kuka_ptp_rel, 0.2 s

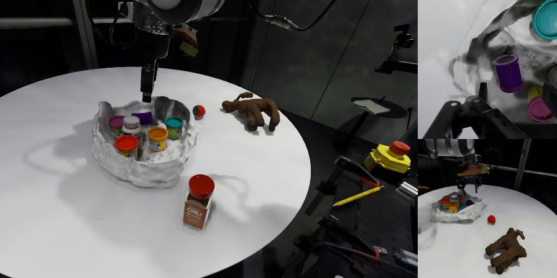R joints 8 41 5 -93 -9 143 -28, 715 153 116, 15 0 -99, -71 70 -11, 64. Camera 278 477 366, 45 -68 -58, -77 -63 14

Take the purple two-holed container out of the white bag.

PTP_REL {A1 -0.42, A2 0.89, A3 0.63, A4 -0.58, A5 -1.36, A6 2.95, A7 -3.63}
GRIP(63.7)
